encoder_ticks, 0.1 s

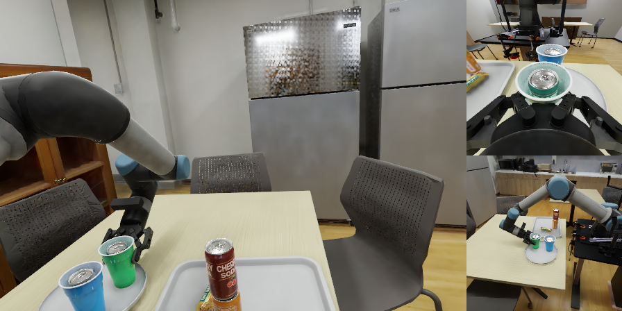R joints -172 -29 63 -65 -92 179, 508 198 75, -85 -15 -50, -18 98 0, 76. Camera -19 -339 503, 92 31 -24, 29 -95 -10
92,1720,2769,1313,1003,4085,76

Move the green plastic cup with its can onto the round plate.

94,1727,2769,1308,1004,4086,76
